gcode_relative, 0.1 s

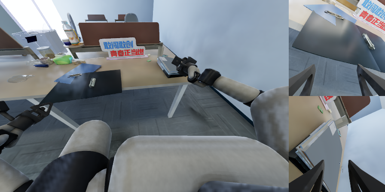R 601 -174 142, 97 19 -18, 25 -42 87, 37. L 324 593 26, 98 4 -20, 13 -88 45, 68. Base. Camera 64 62 383, 69 0 -72, 0 -100 0

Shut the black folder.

T1 G91 G1 X-1.7 Y2.0 Z0.1 A-0.7 B-0.8 C-0.1 S38.2
T2 G91 G1 X2.6 Y4.3 Z0.6 A-0.5 B-1.5 C0.4 S69.5
